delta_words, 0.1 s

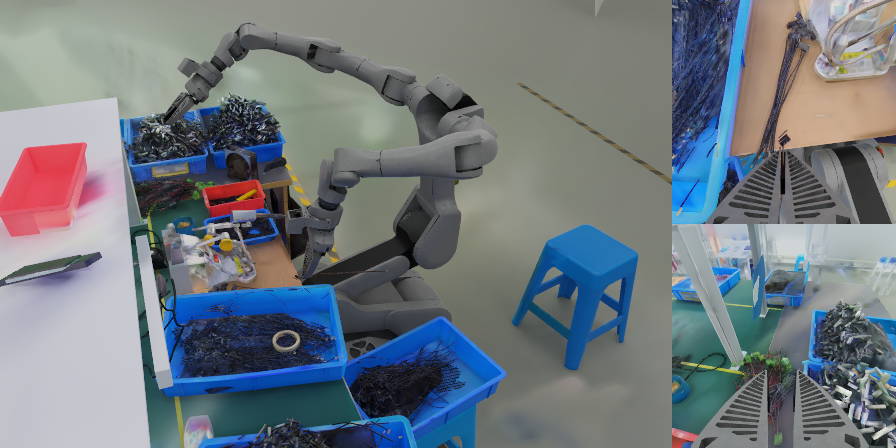R -573 850 1881, -67 64 -38, -50 0 87, 34. L -82 1048 1288, -25 97 2, -21 -8 98, 2. Camera 1111, 0 56 83, 100 0 0

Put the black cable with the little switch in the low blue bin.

R right 0 tipaway 0 close 1 L right 14 away 1 tipaway 1 tipright 1 close 2
